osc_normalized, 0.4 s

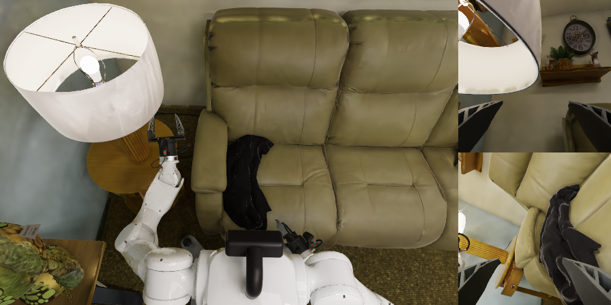R 289 -165 68, 85 51 -14, 13 -45 -88, 85. L 621 339 402, 83 11 54, 13 -99 0, 85. Camera -82 42 1336, 50 2 -86, 4 -100 -1

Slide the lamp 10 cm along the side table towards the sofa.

[0.000, 0.000, 0.000, 0.000, 0.000, 0.000, -1.00, -0.059, -0.003, -0.018, 0.006, 0.001, -0.003, -1.00]
